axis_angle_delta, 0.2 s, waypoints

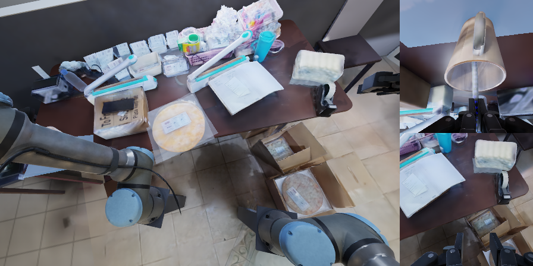R 374 -342 435, 50 0 -86, 1 -100 1, 38. L 239 859 153, 71 6 -70, -9 100 0, 7. Camera 81 -6 749, 38 14 -92, 17 -98 -8

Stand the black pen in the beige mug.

right position: 0.0 0.0 0.0; gripper: 3.8
left position: 0.0 -0.1 -0.8; rotation: -0.96 -0.26 0.12 0.1; gripper: 0.0
